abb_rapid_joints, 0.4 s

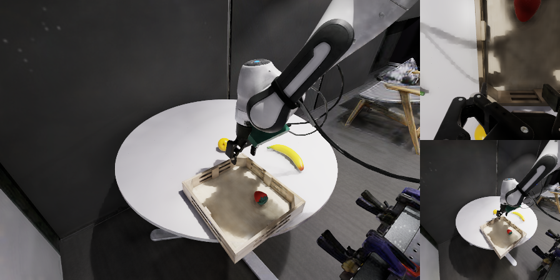R joints 6 38 5 -112 -8 153 21, 615 119 98, 6 0 -100, 6 100 1, 81. Camera 209 537 588, 68 -46 -57, -58 -81 -4
MoveAbsJ [5.9,37.7,4.8,-112.3,-7.9,152.8,20.9], vmax, fine, tool0;
g_MoveTo 81.4;

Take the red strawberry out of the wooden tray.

MoveAbsJ [8.9,29.9,4.1,-125.3,-7.3,157.0,27.1], vmax, fine, tool0;
g_MoveTo 82.1;
